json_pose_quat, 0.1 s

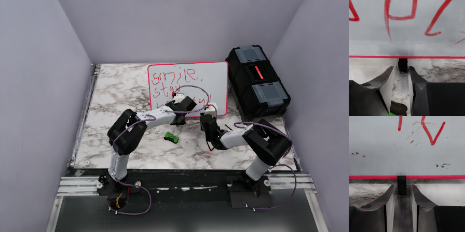R 333 -129 31, 90 3 -44, 4 -100 2, 22. L 329 27 32, 55 2 -83, 1 -100 -2, 22. Camera -163 42 954, 49 0 -87, -1 -100 0
{"right": {"position": [0.333, -0.129, 0.031], "rotation": [0.002, -0.850, -0.020, -0.527], "gripper": 0.022}, "left": {"position": [0.329, 0.027, 0.032], "rotation": [0.009, -0.958, -0.003, -0.287], "gripper": 0.022}}

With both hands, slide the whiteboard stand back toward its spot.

{"right": {"position": [0.333, -0.128, 0.032], "rotation": [0.003, -0.850, -0.020, -0.527], "gripper": 0.000}, "left": {"position": [0.329, 0.026, 0.033], "gripper": 0.000}}
